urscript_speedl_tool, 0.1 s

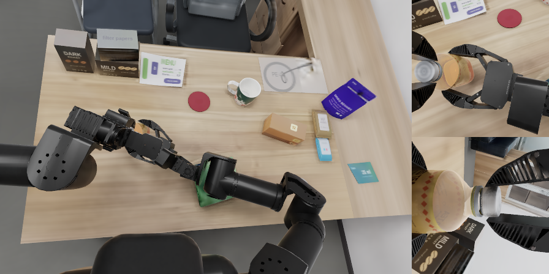R -67 823 293, -82 17 55, 48 -34 81, 76. L -73 721 254, 15 94 31, -33 34 -88, 30. Camera 946, 20 92 33, 98 -21 0

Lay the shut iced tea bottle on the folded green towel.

speedl(in_tool([0.005, 0.004, 0.000, 0.00, 0.00, 0.00]), a=5) # right
rq_move(162) # right
speedl(in_tool([0.000, -0.001, 0.022, 0.00, 0.00, 0.00]), a=5) # left
rq_move(255) # left
